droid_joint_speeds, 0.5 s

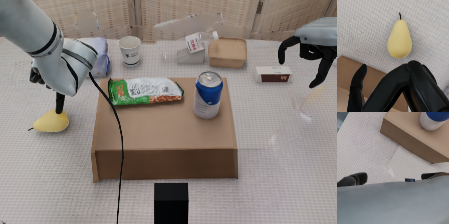R joints 39 -40 17 -92 -118 34 35, 425 -272 255, -18 30 -94, 85 52 0, 78, tips -3 88 132, -11 151 143, -18 80 87, -32 84 75, -49 86 65. L joints -96 -79 12 -81 -58 54 70, 466 303 117, -13 -9 -99, 91 39 -15, 96, tips 25 72 138, 39 155 144, 31 82 79, 47 86 69, 60 82 58. Camera -65 1 689, 65 1 -76, 2 -100 0

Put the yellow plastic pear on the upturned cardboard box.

[0.00, 0.00, 0.00, 0.00, 0.00, 0.00, 0.00, 0.17, 0.000, 0.000, 0.000, 0.000, 0.000, 0.000, 0.000, 0.000, 0.000, 0.000, 0.000, 0.000, 0.000, 0.000, 0.000, 0.10, -0.09, 0.02, 0.13, 0.00, -0.03, 0.03, 0.02, 0.000, 0.000, 0.000, 0.000, 0.000, 0.000, 0.000, 0.000, 0.000, 0.000, 0.000, 0.000, 0.000, 0.000, 0.000]
